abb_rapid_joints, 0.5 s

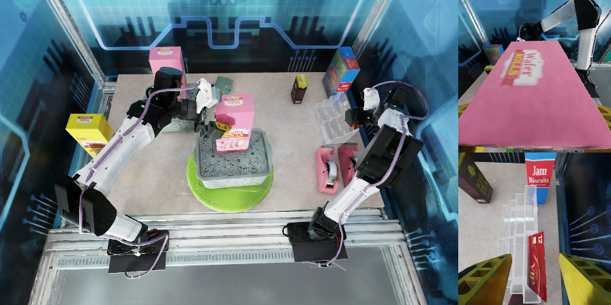R joints -37 105 77 -27 -23 -31, 411 -528 124, 65 1 -76, 2 -100 1, 60. L joints -29 85 81 -28 54 28, 278 -3 334, 5 -95 -32, -100 -4 -4, 91. Camera -173 33 931, 48 -5 -87, -7 -100 2
T_ROB_R: MoveAbsJ [-36.9,105.1,76.8,-26.8,-23.2,-31.0], vmax, fine, tool0;
T_ROB_R: g_MoveTo 60.2;
T_ROB_L: MoveAbsJ [-28.7,84.9,81.0,-27.6,53.7,28.2], vmax, fine, tool0;
T_ROB_L: g_MoveTo 90.6;

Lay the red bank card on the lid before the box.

T_ROB_R: MoveAbsJ [-36.8,105.2,74.7,-26.1,-23.1,-30.9], vmax, fine, tool0;
T_ROB_R: g_MoveTo 61.4;
T_ROB_L: MoveAbsJ [-28.6,84.8,80.5,-28.5,53.3,28.2], vmax, fine, tool0;
T_ROB_L: g_MoveTo 91.4;
